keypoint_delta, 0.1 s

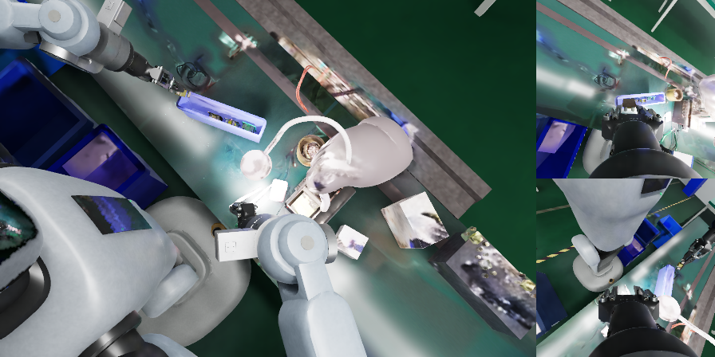R -78 762 53, -37 91 19, -4 -22 97, 44. L -234 819 389, 37 93 5, 84 -32 -44, 41. Camera 1010, 0 98 19, 100 0 0

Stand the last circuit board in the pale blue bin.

R500500500500501496500499504 L519505494467514514508494490
